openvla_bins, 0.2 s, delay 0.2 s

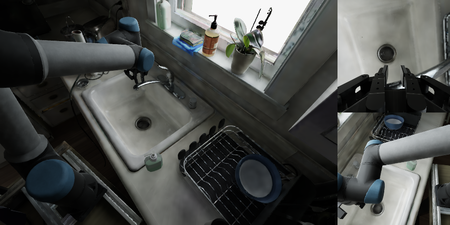R -156 -173 866, 0 60 80, 89 -37 27, 23. Camera 744, 0 -60 -80

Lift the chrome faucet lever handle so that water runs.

141 115 125 143 159 110 69
